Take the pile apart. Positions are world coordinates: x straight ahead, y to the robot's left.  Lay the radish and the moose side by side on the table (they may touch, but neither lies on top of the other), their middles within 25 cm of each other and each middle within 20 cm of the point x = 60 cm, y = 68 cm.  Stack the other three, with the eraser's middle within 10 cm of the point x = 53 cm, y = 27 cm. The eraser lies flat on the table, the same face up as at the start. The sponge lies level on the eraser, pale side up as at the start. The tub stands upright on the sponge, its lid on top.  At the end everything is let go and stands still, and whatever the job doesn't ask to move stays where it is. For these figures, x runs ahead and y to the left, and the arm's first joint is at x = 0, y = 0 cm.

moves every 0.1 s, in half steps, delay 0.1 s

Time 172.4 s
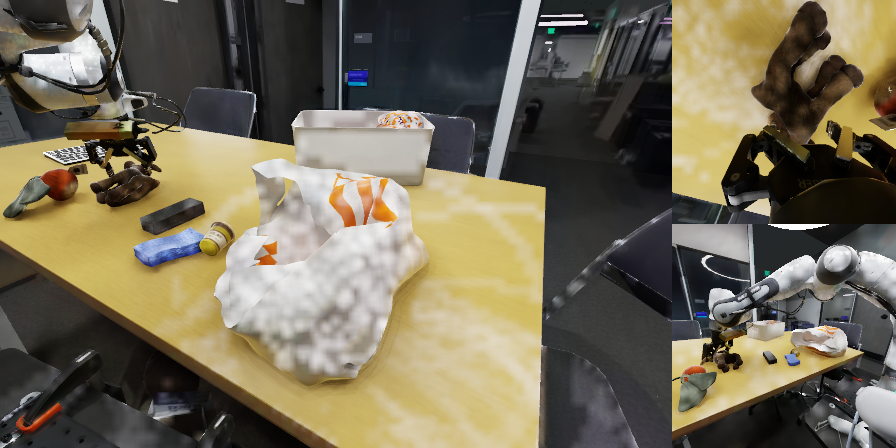C527 R366576466495598520402500479083e412479346

hold
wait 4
R499482497
R499464497
R504428493499504502500
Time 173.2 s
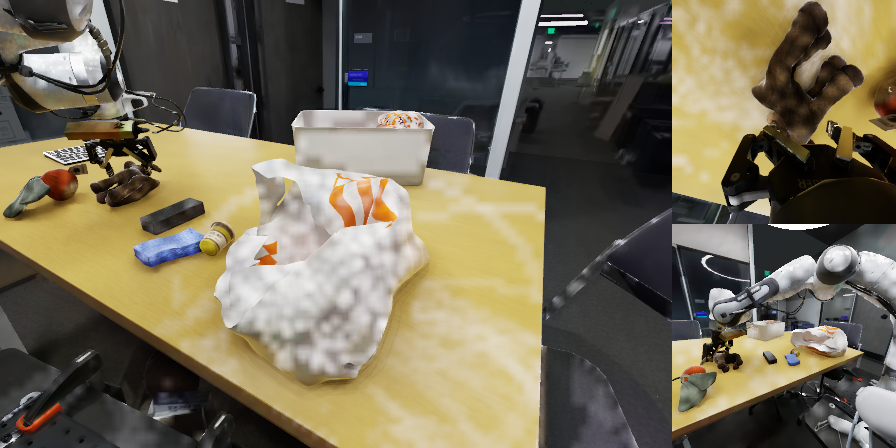C527 R366576466495598520402500479083e412478346

R508396486497510501500
R527394460496518503500
R545406436495526502500
R575442393492538502500
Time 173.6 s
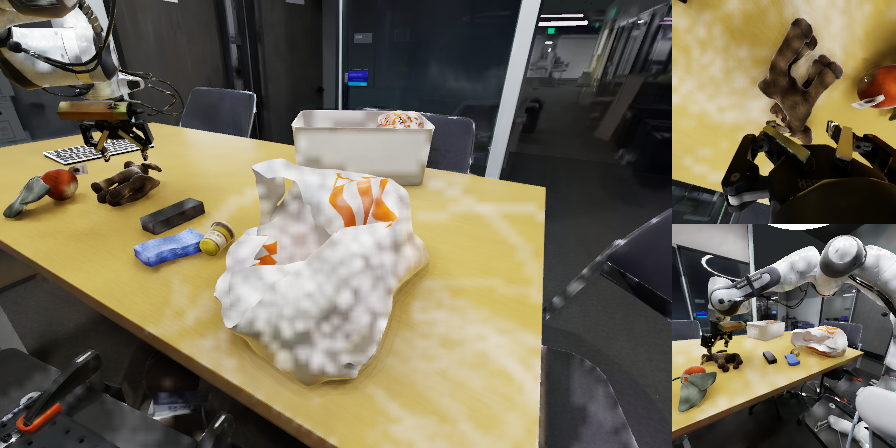C527 R366564466495598521402498482083e413472343

R600472361490546501500
R616490340490552501500
R622494330492556502500
R622494325492562502500
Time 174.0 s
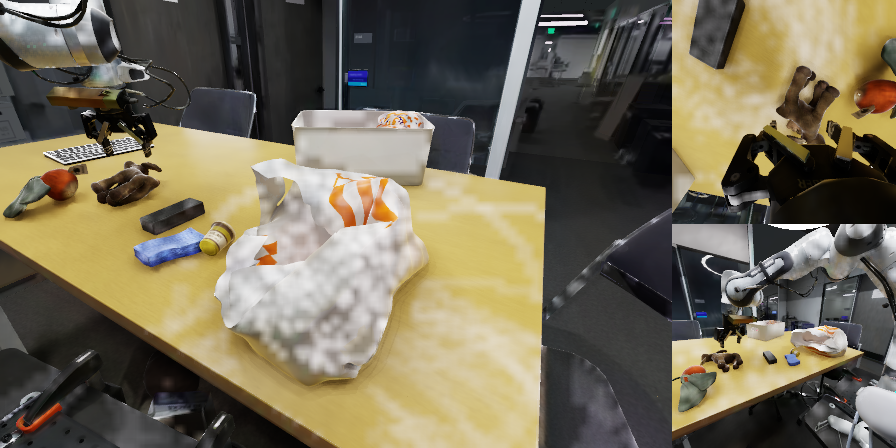C527 R378559451497599515400497502083e419456334

R620490324495564502500
R617488325495566502500
R614488327496566503500
R610488330496566503500
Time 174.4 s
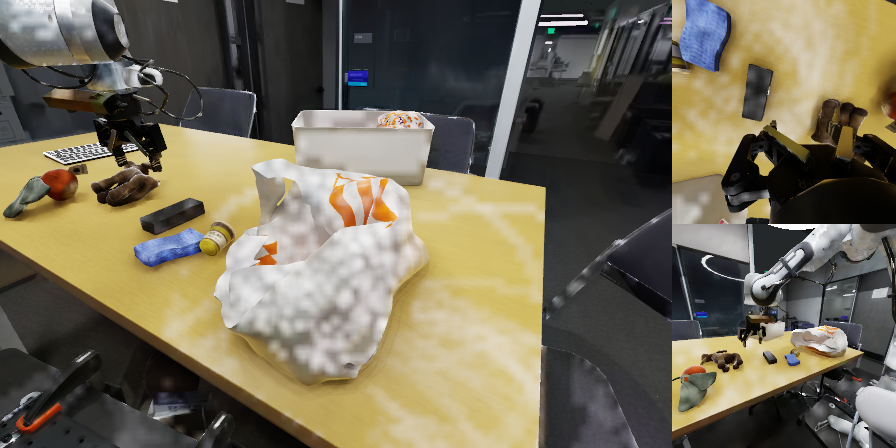C527 R396560428500600509405497532083e423441319

R610488334499564502500
R608490338499564502500
R606492341499562502500
R594516360499558502500
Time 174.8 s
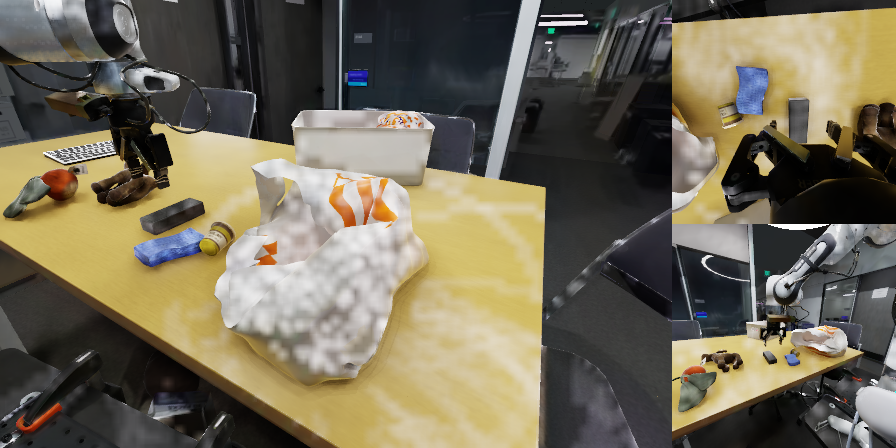C527 R413560405500600503420499559083e425432303

R582540376500556500500
R558566411503548499500
R537586441503540499500
R518578471503528499500
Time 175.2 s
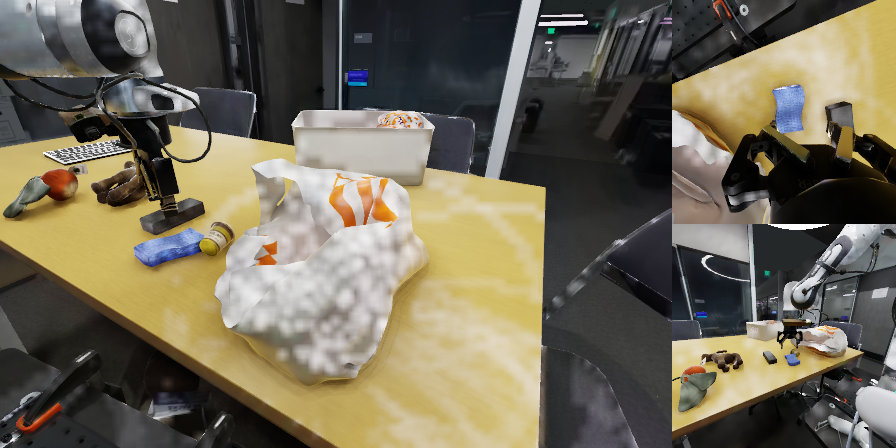C527 R425566387500600499437500578083e426428294

R507566492503520499500
R503542506503512499500
R504524514505508498500
R506510515506506497500
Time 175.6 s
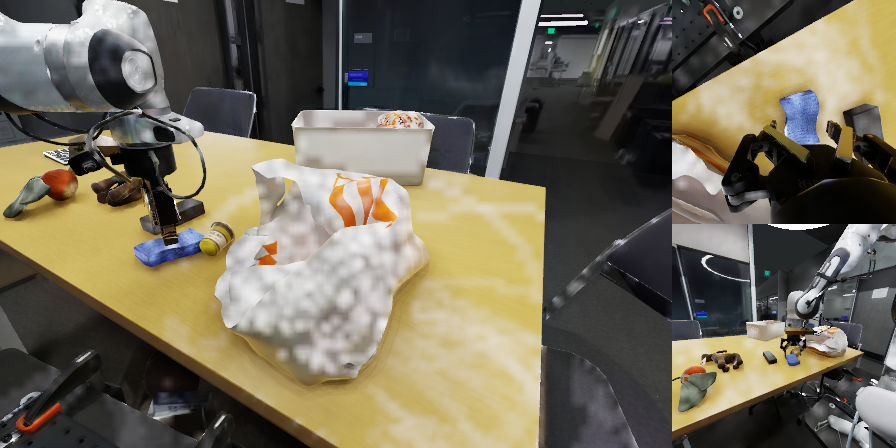C527 R426575382499600498444501583083e427429297

R506504515506506497500
R506502515505504496500
R507502513505504496500
R506504510
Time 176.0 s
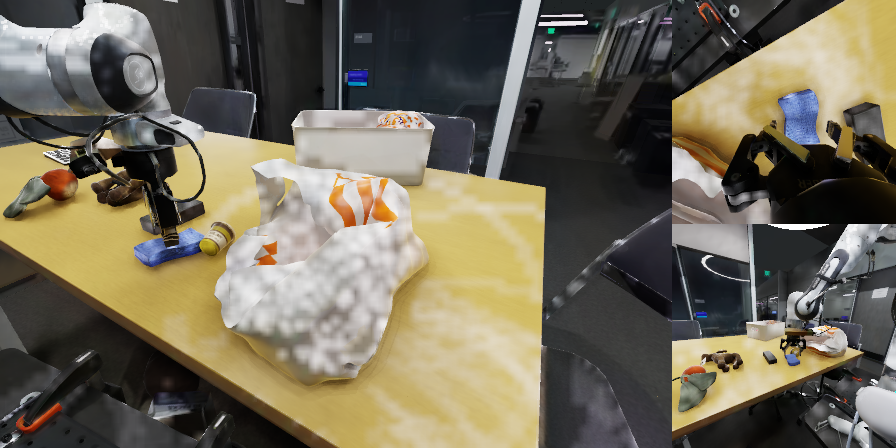C527 R426575383499600499445500583083e428430298

R503504506
R500504504
hold
hold
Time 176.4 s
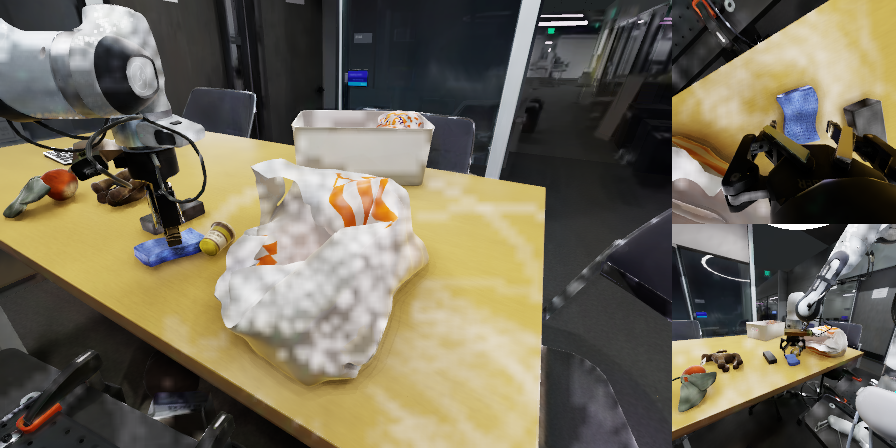C527 R427576384501600501446500584083e428430299

hold
hold
hold
hold
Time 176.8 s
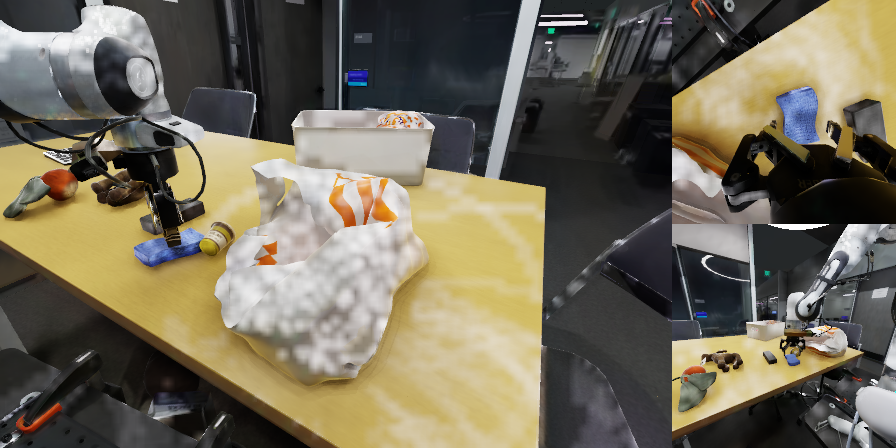C527 R427576384501600501446500584083e428430299

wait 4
R498512499499498502500
R495526497499494502500
R495538497
R496544498
R498534499
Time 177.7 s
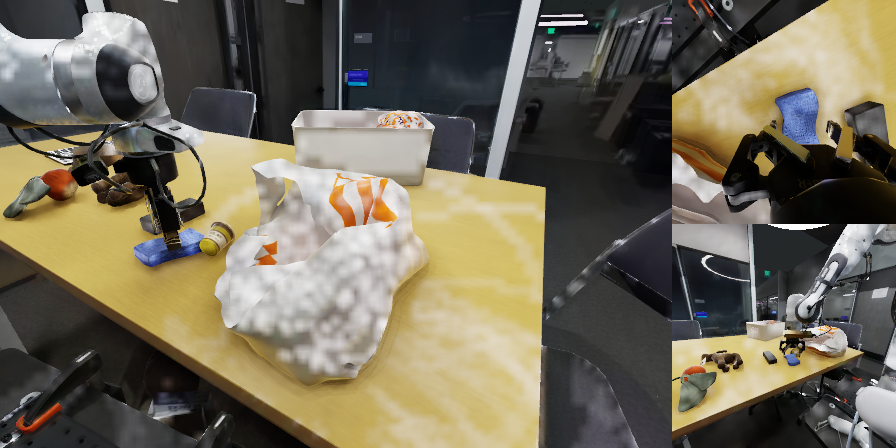C527 R426579384500600500445500584083e428431301

R500522500
R504510502
R504502502
R504500502
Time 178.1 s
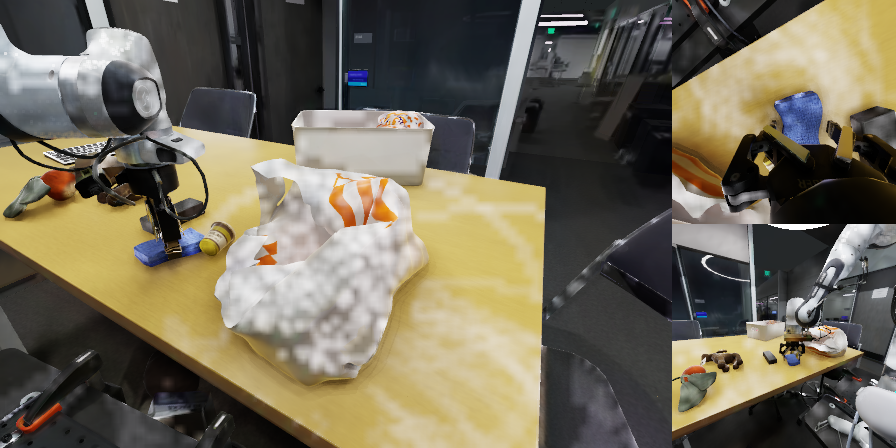C527 R425582384500600500444500583083e429432304

R504500502
R504500500501500498460
R504500500500500500460
R503500499500500500460
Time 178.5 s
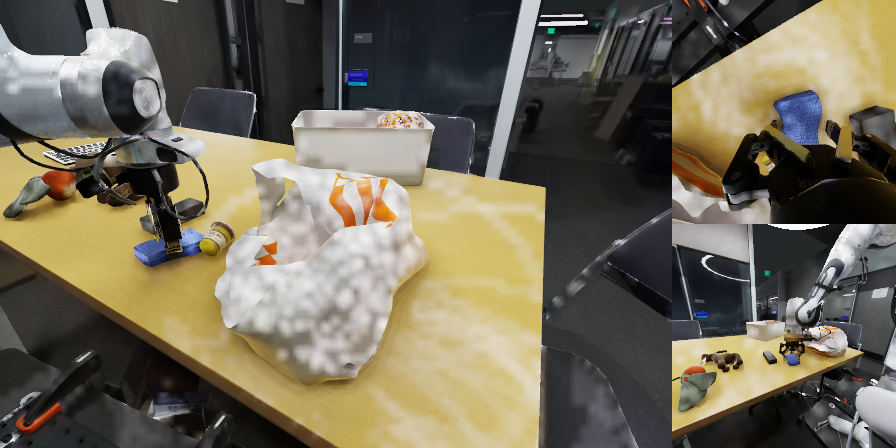C527 R425582384500600500444500583076e429432304

R503500499500500500460
R503500499500500500460
R503500499500500500460
R501500498500500500460
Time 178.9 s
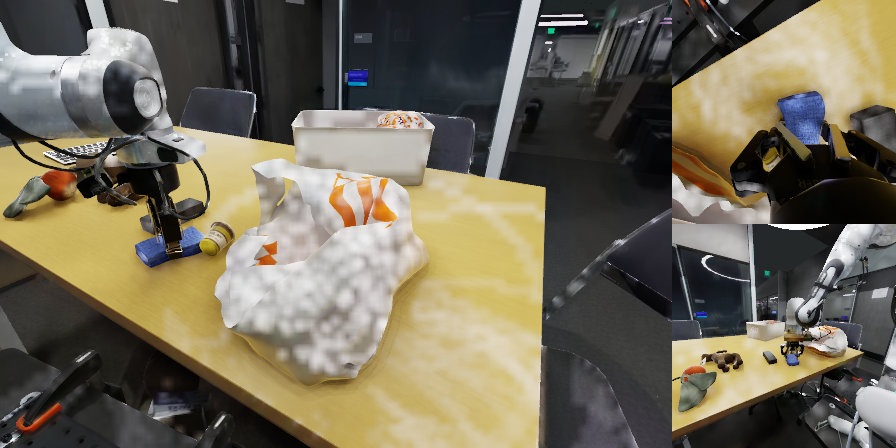C527 R426582384500600500444500583057e429432304

R498500499500500500460
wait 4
R498484499
R498466499
R495432504500496500490
R494398506500494500490
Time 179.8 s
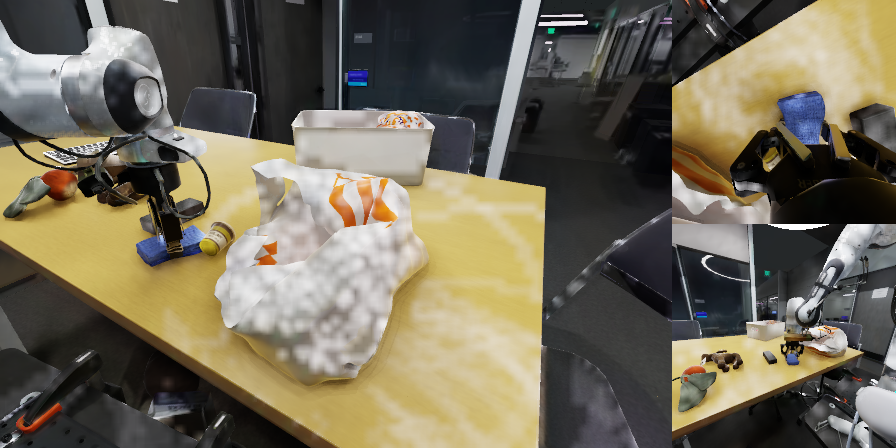C527 R426581385500600501444499583056e429432303

R483392527497486501490
R472398546497482501490
R454430580496476503490
R442462609494472503490
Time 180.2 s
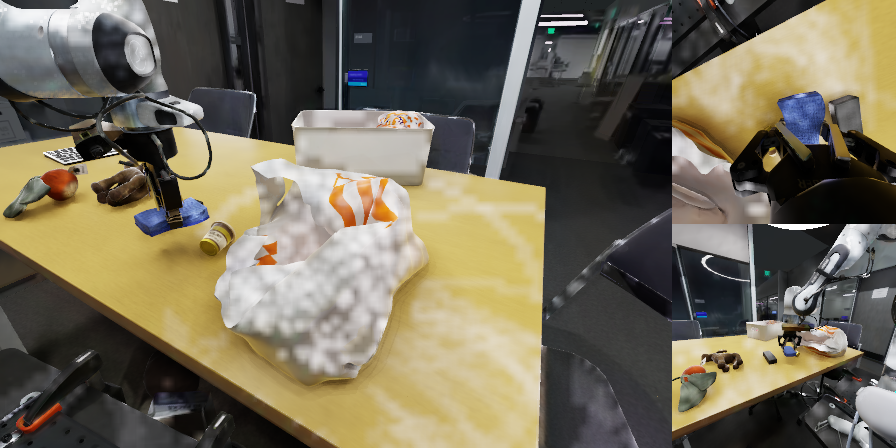C527 R425568391501600503439498579056e427430298

R438488621492472502490
R442506626492474502490
R454522607490478501490
R465528588490484501490
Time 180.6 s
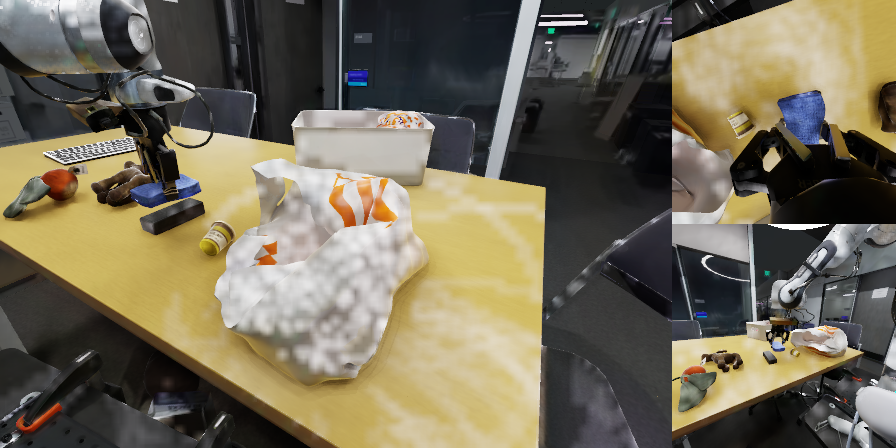C527 R417563407500600505430497571056e427433305

R480538557490488501490
R488546534493490501490
R492544514493494501490
R493538508496496500490
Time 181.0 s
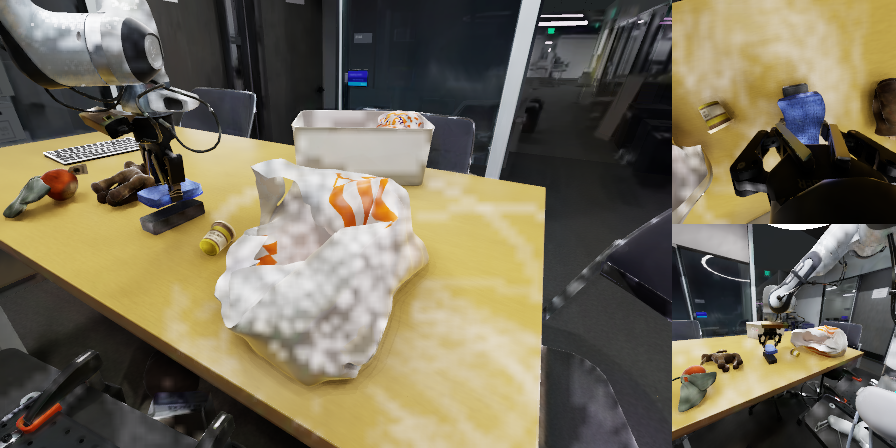C527 R414569416500600502426498567056e427439316

R494522506
R495508509
R495500509
R495496509
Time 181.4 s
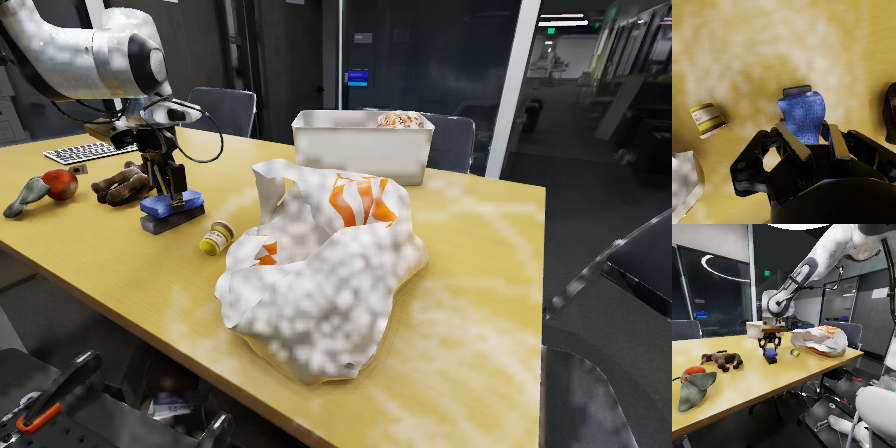C527 R414574416500600501426499567056e428441319

R496496507
R494496506
R495498504
R496500503
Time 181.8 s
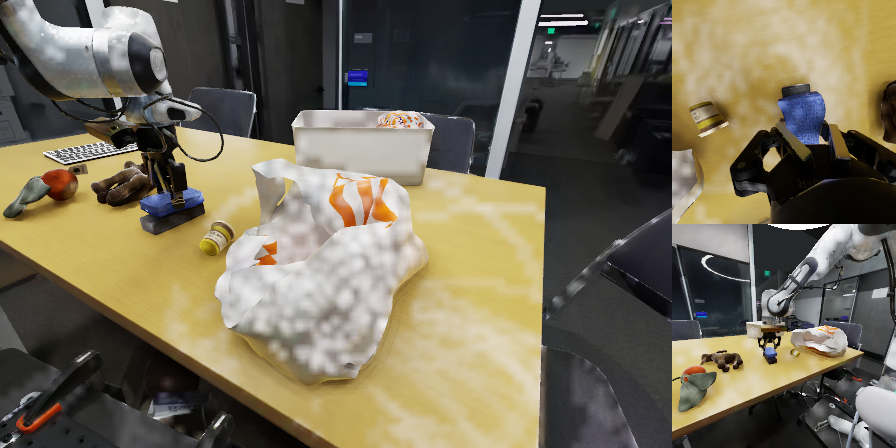C527 R414573417500600501425499567056e428441319

hold
hold
hold
hold
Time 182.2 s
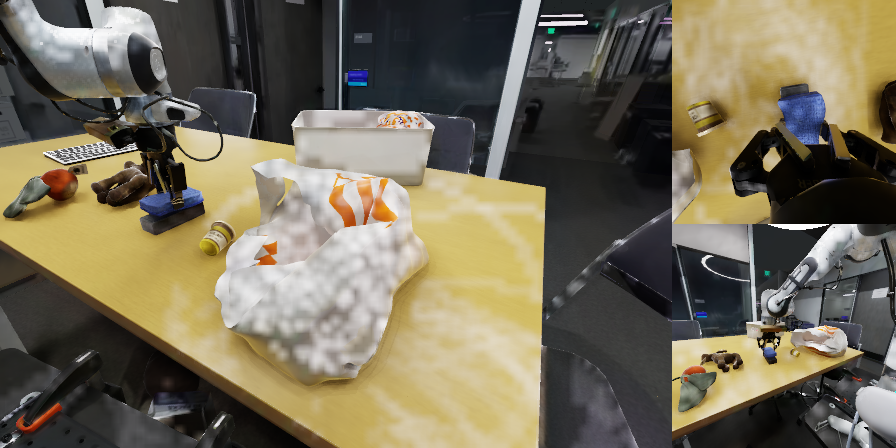C527 R413573417500600501425499566056e428441319

hold
hold
hold
hold
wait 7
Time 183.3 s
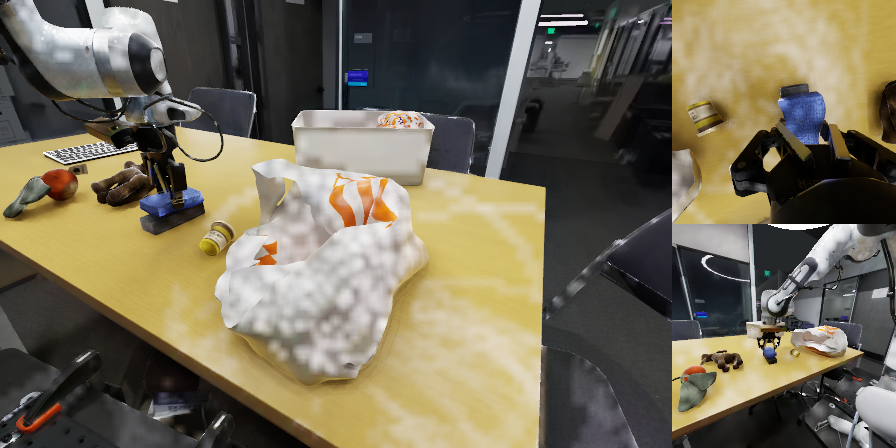C527 R413573417500600501425499566056e428441319

hold
R500498500500500500527
R500498500500500500527
R500498500500500500527
R500498500500500500522
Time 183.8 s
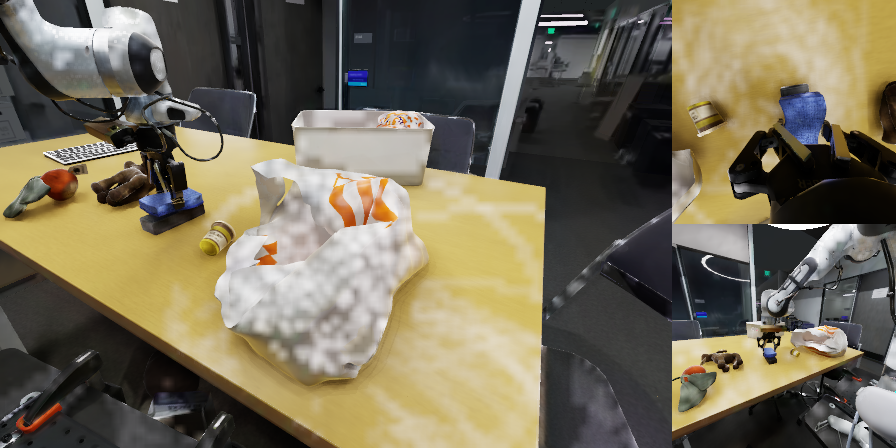C527 R413573417500600501425499566065e428441319

R501498498500500500513
R501500498500500500505
hold
hold
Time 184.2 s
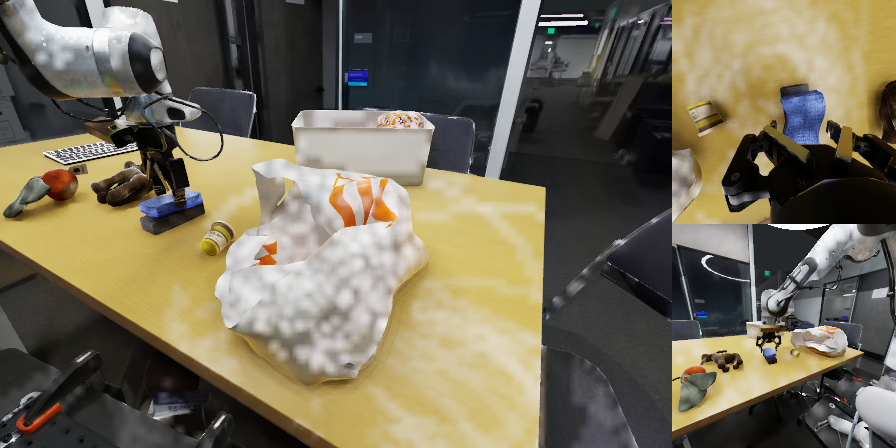C527 R413573417500600501425499566083e428441319

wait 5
R499480497
R499462497
R507426495494494503487
R516398491487490507487
R547402478478482515489
R572418464470476522500
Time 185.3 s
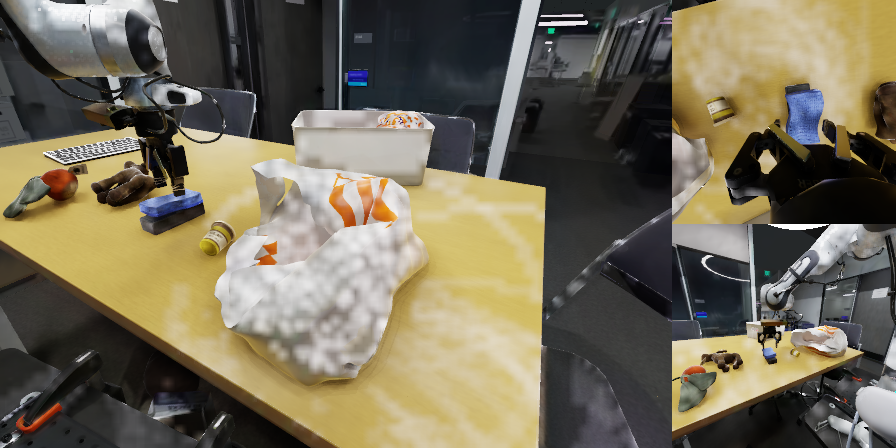C527 R416564416500600496423503564071e429439316

R607452447461468529500
R630480439457462533500
R627508435456462535500
R616530439455462537500
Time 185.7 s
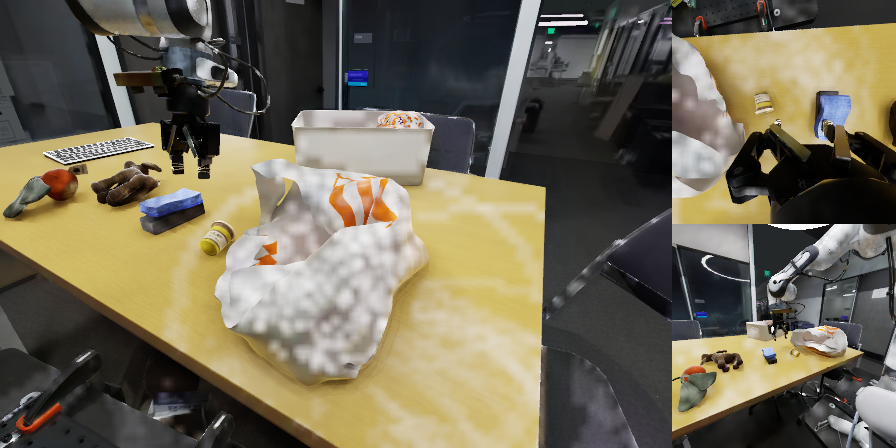C527 R434555405493596474414507550069e434438314

R576558446461468533500
R544576453467472530500
R513576468477478521500
R498566478486484513500
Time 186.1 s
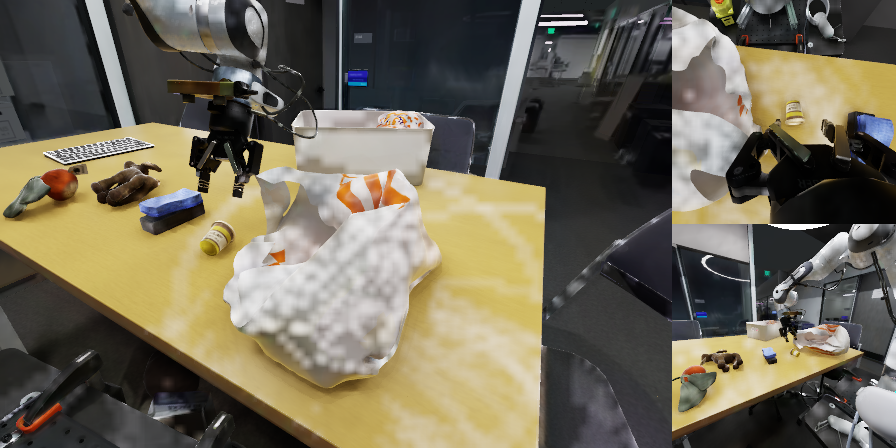C527 R448561393484587453407502536069e442444320

R495540493493490508500
R496520503498494504500
R500506509
R500502512
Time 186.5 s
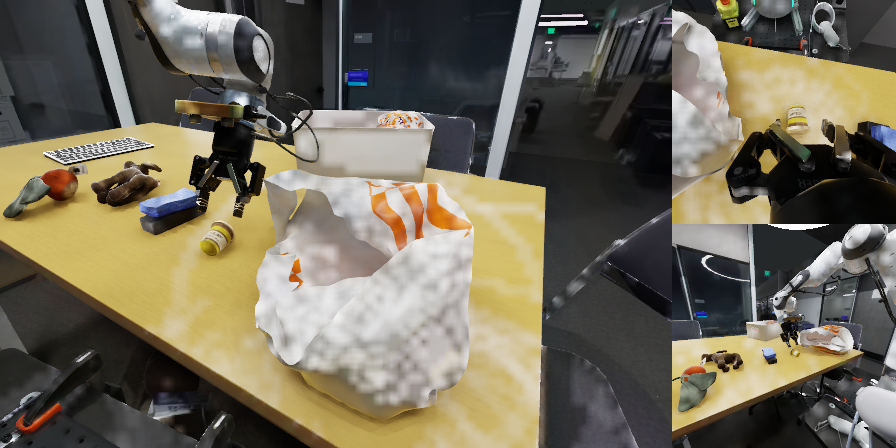C527 R447567390482584448405500532069e444448324

R499502511
R500504509
R498504508
R499506506
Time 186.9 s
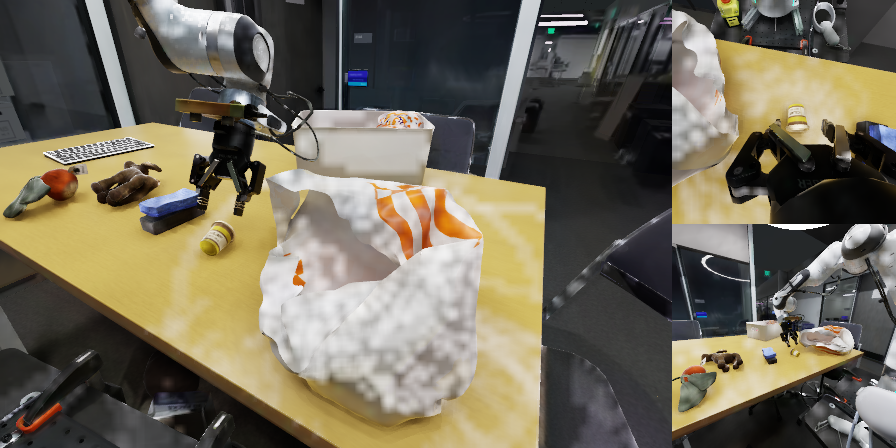C527 R447567391483584449405499531069e444448324

R500506504
R501506503
R502504501
hold
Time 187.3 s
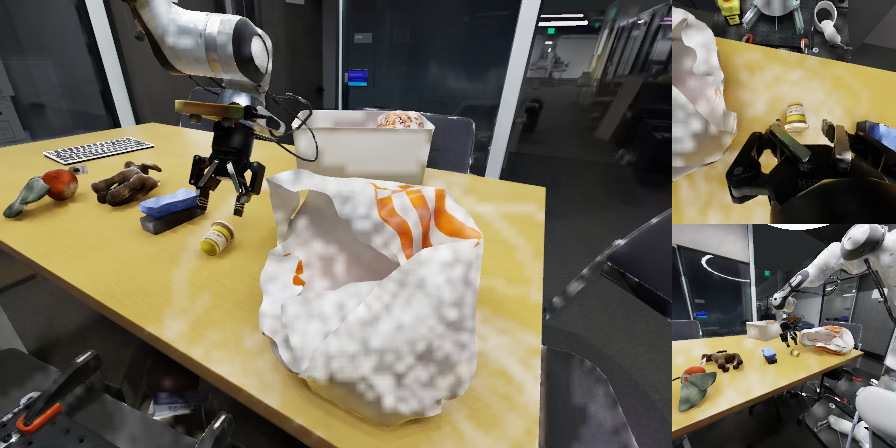C527 R447568391483584448405500530069e443448325

hold
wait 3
R496510491
R493520484500498500500
R489538474
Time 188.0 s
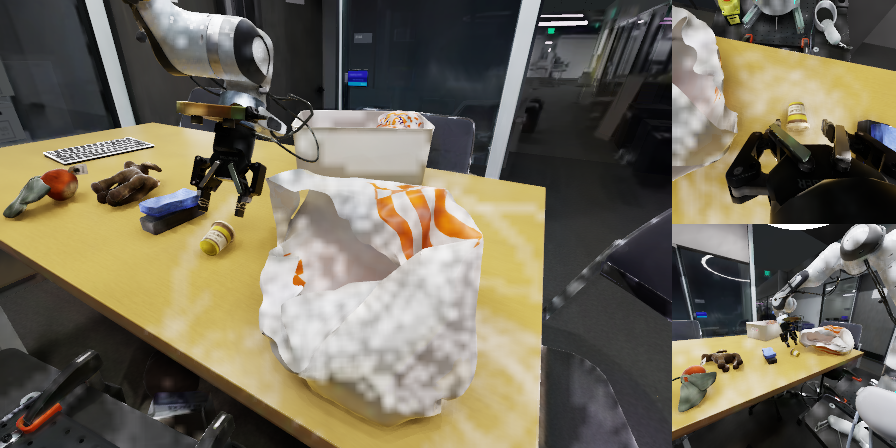C527 R447568391483584448405500530069e443449325

R487552465
R489558466
R491556470
R495540479
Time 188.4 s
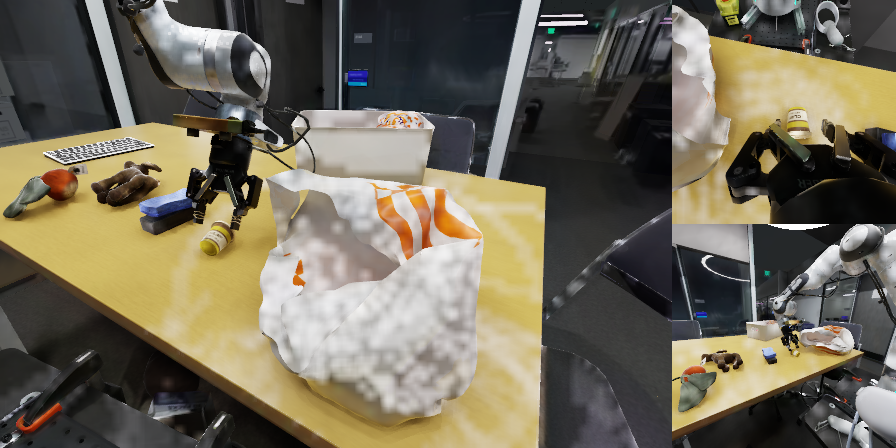C527 R446574387483583446405499530069e444449325

R500524488505500498500
R503514495506500497500
R503508499506500497500
R503508499506500497500
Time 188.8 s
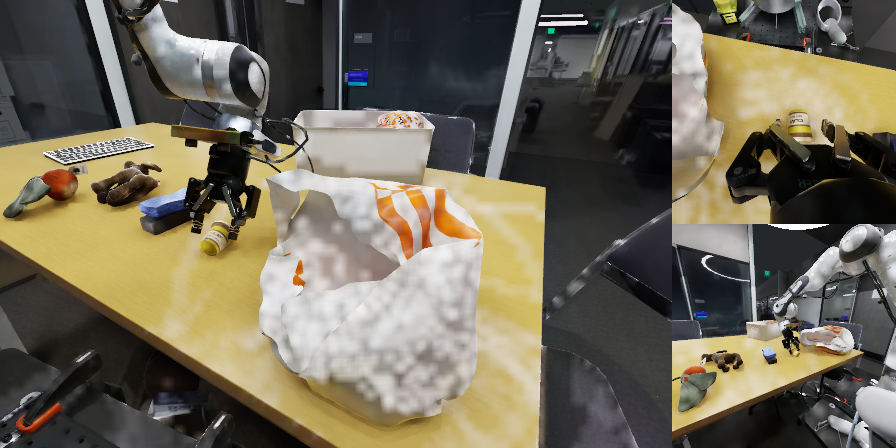C527 R445577385483582446405499530069e444449326

R503508499506500497500
R502506496505500498460
R503500495504500497460
R503496495501500498460
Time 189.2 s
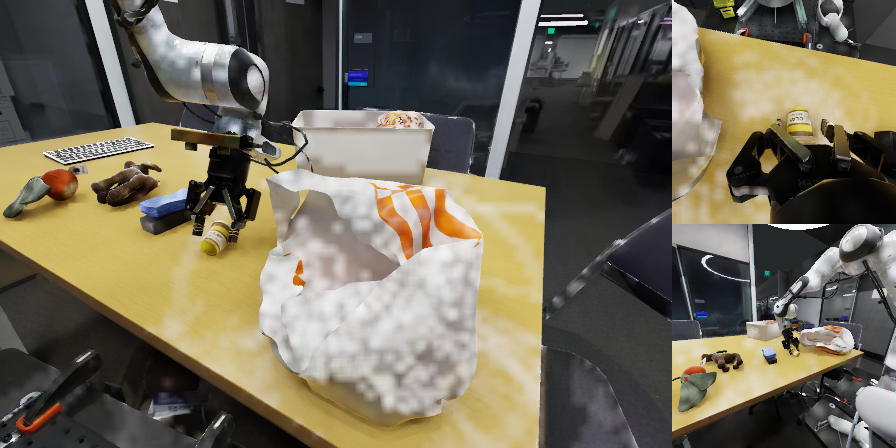C527 R445578385483584448405499530063e444449325

R502494496501500498460
R501494498501500498460
R501498498500500500460
R500500500500500500460
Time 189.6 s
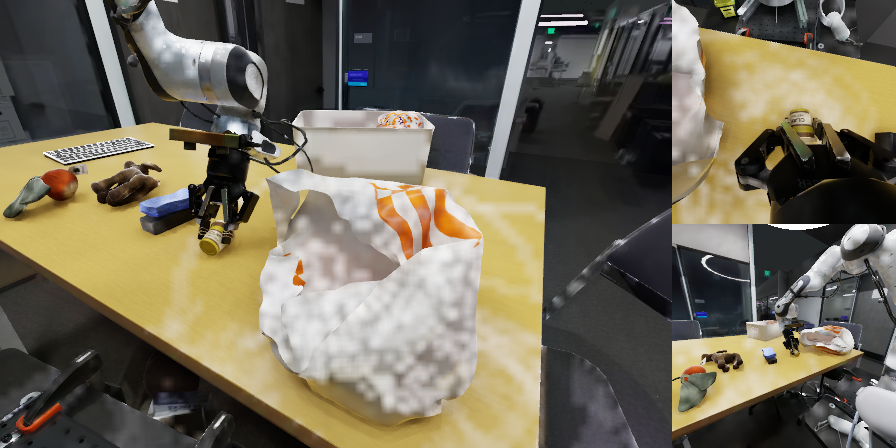C527 R445578385484584448404500530041e443448325

R500500500500500500460
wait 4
R501484503
R501468503
R500430504516504493490
R495398504527506488490
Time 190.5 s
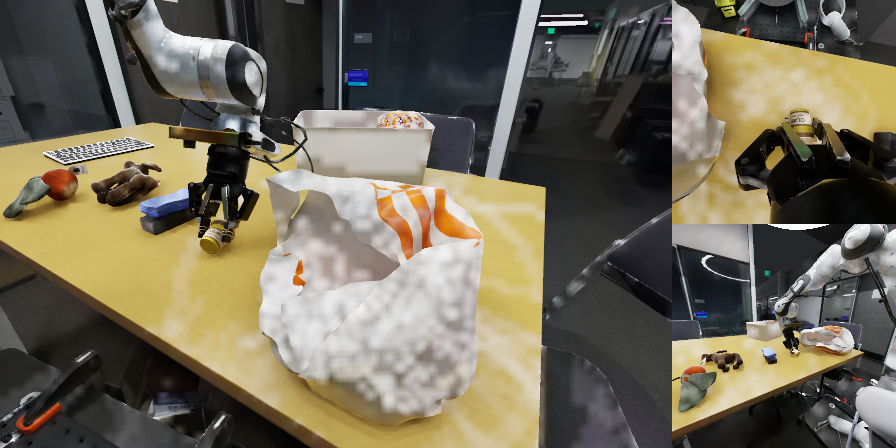C527 R446576385484585449404500529041e442446322

R485384510548510479490
R472382514561514472490
R454402518569516470490
R441424520573516467490
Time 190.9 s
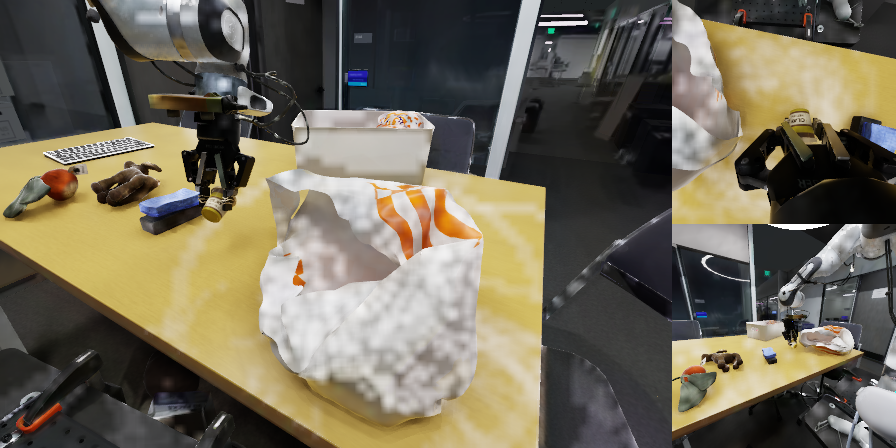C527 R446561392493596472405502532041e436436309

R433452529573516467490
R430470539573516467490
R429486550570516468490
R444494535550514480490
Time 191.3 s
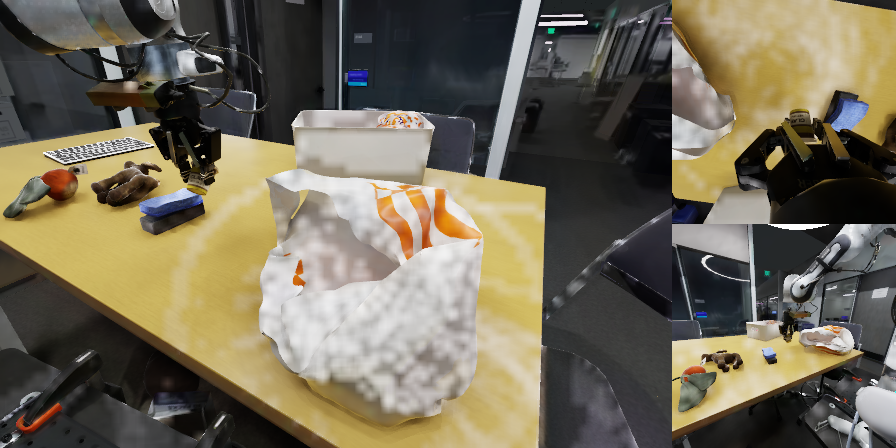C527 R437553400511599511408505539041e427428291

R449498538543512485490
R461498538535512490490
R461496549536512488490
R459498553534510492490
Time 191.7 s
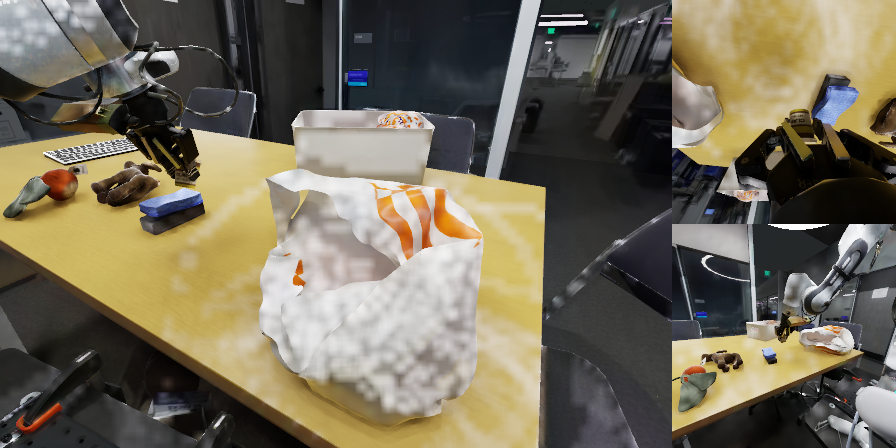C527 R430552404522592533410506544041e425427289

R453502561538512489490
R456502567536510493490
R448506581542512491490
R442508593543512487490
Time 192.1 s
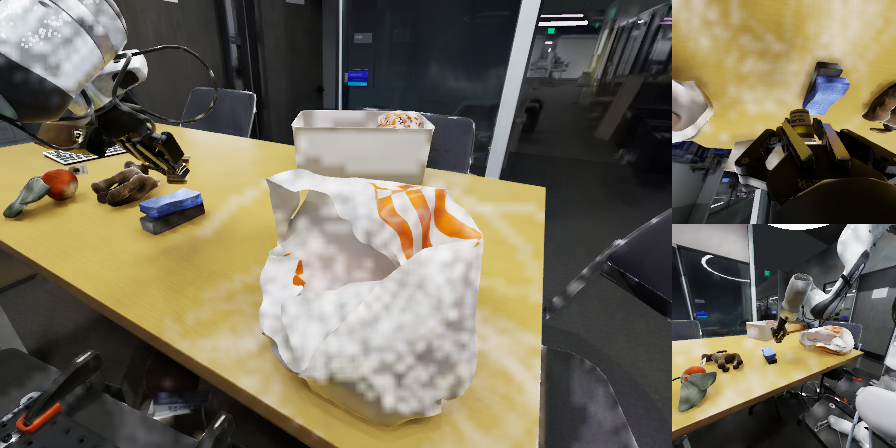C527 R424552409529582549411504546041e425428291

R453526586539514487490
R461542574535512490490
R477548558523510495490
R490548547514508499490
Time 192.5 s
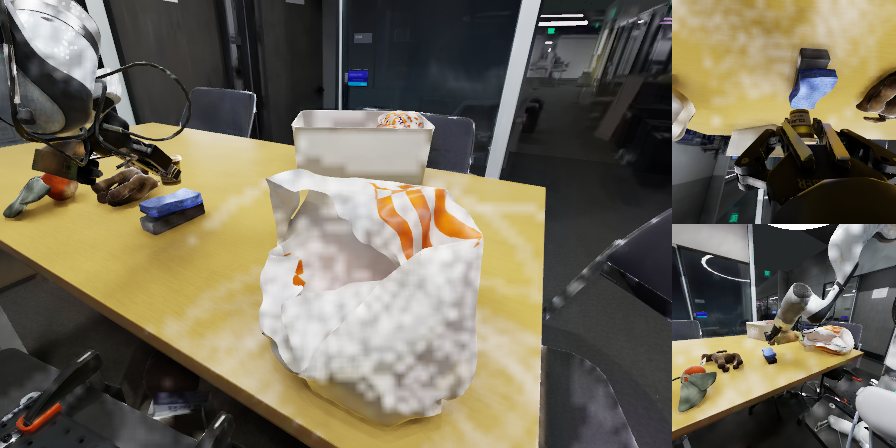C527 R417555415536570562413502549041e425430299

R497530539509508500490
R499514538507506499490
R499502534507506499490
R499496531507506499490
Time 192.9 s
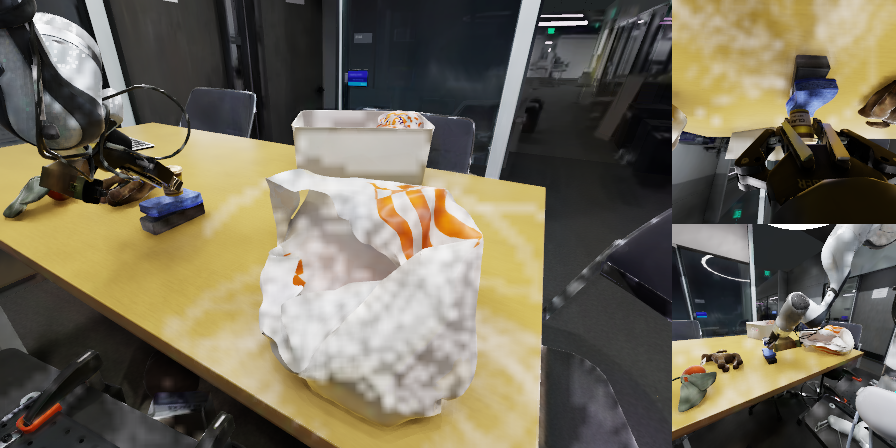C527 R417561417537569563413501550041e426433305

R500496530507506499490
R498496529507506499490
R496498523504504500490
R496502516
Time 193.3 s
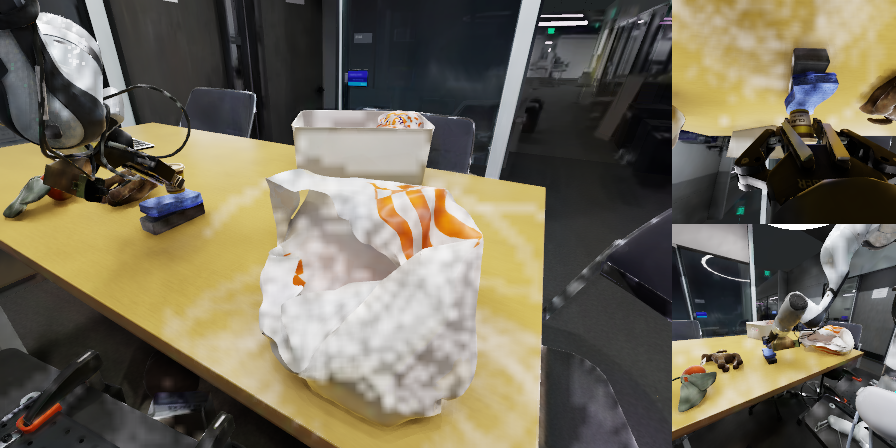C527 R417560419538567563414500552041e426433306

R497504510
R501502503
hold
hold
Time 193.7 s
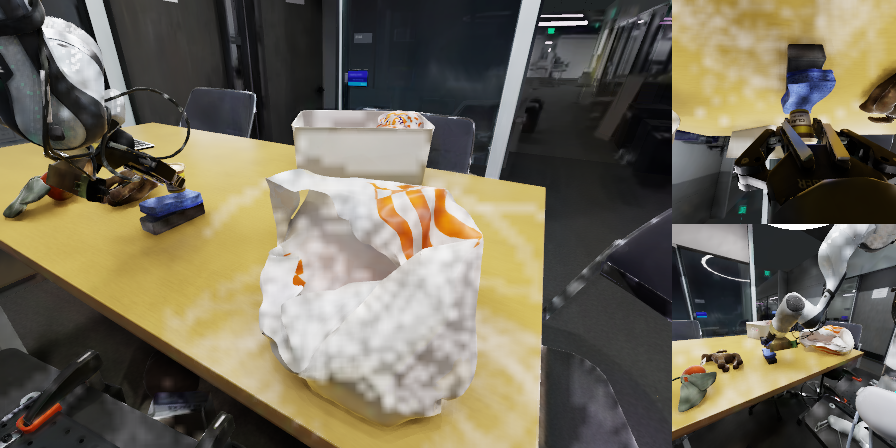C527 R416561421538567563415499552041e426434308

R502496496
R502496496
R502496496
R502496496
R502496496
R502496496
R502496496
R502496496
R502498496
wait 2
R500500496
